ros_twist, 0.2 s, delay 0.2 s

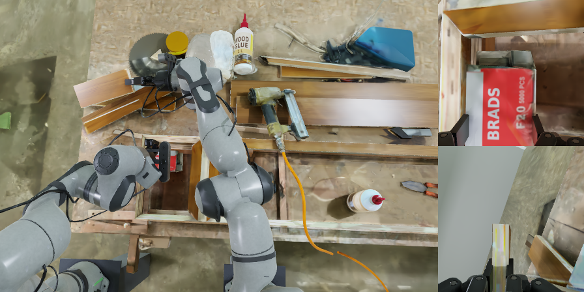R 730 167 138, 3 98 -19, 33 -19 -93, 16. L 433 33 156, 16 -21 -96, -99 0 -17, 67. Camera 244 -185 1323, 21 1 -98, 3 -100 0

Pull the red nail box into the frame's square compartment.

right_twist: {linear: {x: -0.138, y: -0.036, z: -0.023}, angular: {x: 0.01, y: -0.01, z: 0.29}}
right_gripper: {position: 0.000}
left_twist: {linear: {x: -0.004, y: -0.005, z: -0.143}, angular: {x: 0.00, y: 0.00, z: 0.00}}
left_gripper: {position: 0.027}
